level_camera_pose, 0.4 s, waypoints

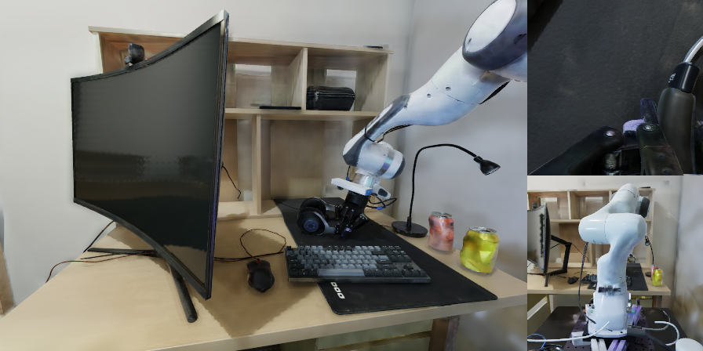R 286 336 717, -40 90 -15, -50 -8 86, 16. Camera 367, 0 18 98, 100 -1 0
R572584429460590485450492586016

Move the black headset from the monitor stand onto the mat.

R572584429460590485450492586046
